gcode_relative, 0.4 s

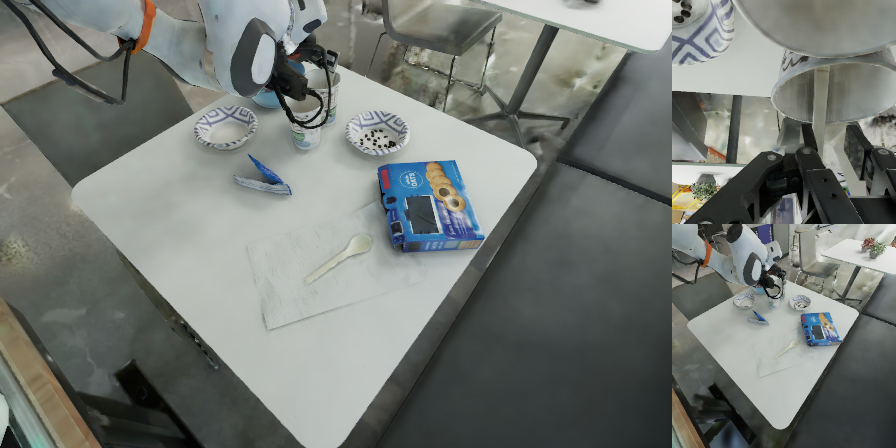R 859 67 142, 71 5 -71, -8 100 0, 29. Camera 317 -418 558, 44 37 -82, 64 -77 -1

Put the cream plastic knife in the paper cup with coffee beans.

G91 G1 X-0.6 Y-0.6 Z1.2 A0.1 B0.7 C0.0 S37.6
